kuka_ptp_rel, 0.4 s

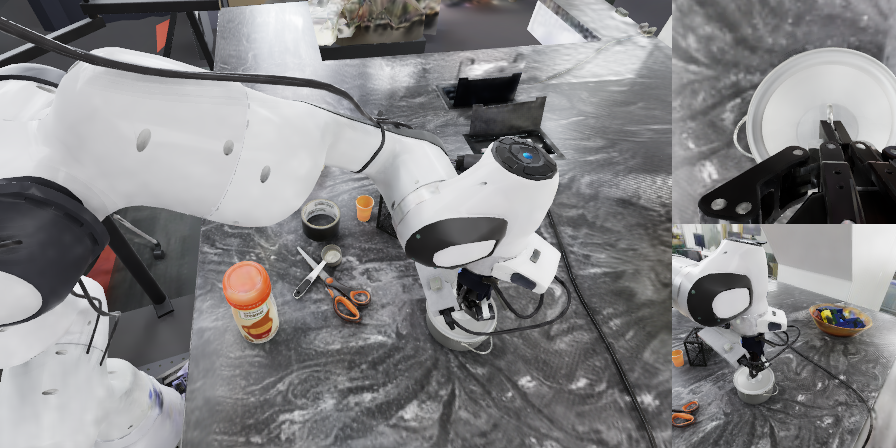R joints -2 8 -4 -115 1 128 4, 596 -58 83, 7 0 -100, 19 98 1, 3. Camera 284 -285 697, 21 59 -78, 94 -33 0

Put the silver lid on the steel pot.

PTP_REL {A1 -0.09, A2 1.68, A3 -0.01, A4 2.16, A5 0.24, A6 -3.01, A7 -0.20}
GRIP(0.0)
